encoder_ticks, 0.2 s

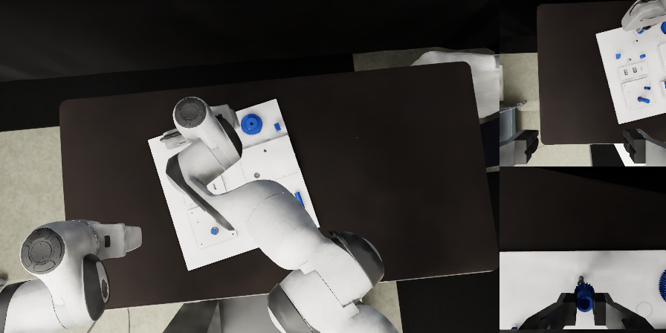R joints 30 53 2 -80 -2 133 65, 624 125 57, 0 0 -100, 21 -98 0, 15. L joints 5 -25 9 -151 6 128 57, 380 350 292, 2 1 -100, -3 -100 -2, 78. Camera 402 23 1285, 10 -1 -99, -10 -99 0
2387,2653,2067,1142,2026,3557,2787,15,2105,1769,2156,326,2113,3503,2695,78

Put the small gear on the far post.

2385,2645,2071,1132,2027,3559,2782,9,2105,1769,2156,326,2113,3503,2695,78
